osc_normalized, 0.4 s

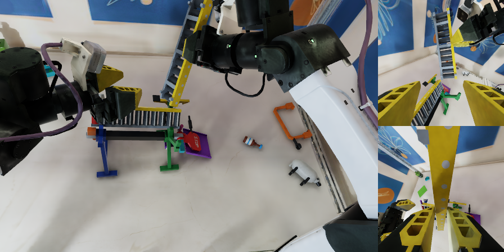R 397 -85 349, 63 48 -61, 20 -86 -47, 19. L 347 48 306, 50 -85 -17, -81 -53 26, 74. Camera -1 -2 699, 53 -14 -84, -8 -99 12

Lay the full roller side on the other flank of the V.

[-0.059, 0.070, 0.044, -0.249, -0.046, 0.131, 1.00, -0.212, 0.259, -0.074, 0.125, -0.087, 0.079, -0.60]
